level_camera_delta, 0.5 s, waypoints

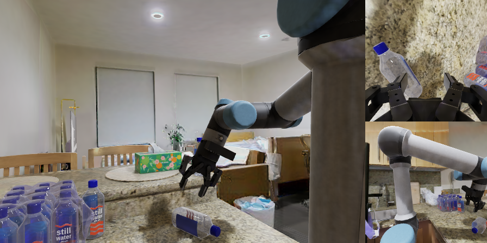R 26 201 668, -44 90 -8, -85 -44 -29, 60. Camera 357, 0 -2 100, 100 2 0

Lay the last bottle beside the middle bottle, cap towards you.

R390457534441536492501
